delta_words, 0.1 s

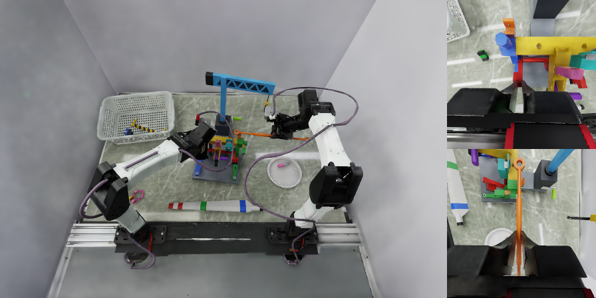R 217 739 502, -68 71 20, 12 -16 98, 12. L -79 811 452, 6 81 58, 99 1 -11, 12. Camera 952, 2 86 50, 100 -2 0

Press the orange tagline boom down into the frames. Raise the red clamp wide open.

R up 3 away 4 tipaway 1 close 12 L left 1 up 9 away 6 tipnear 4 close 8
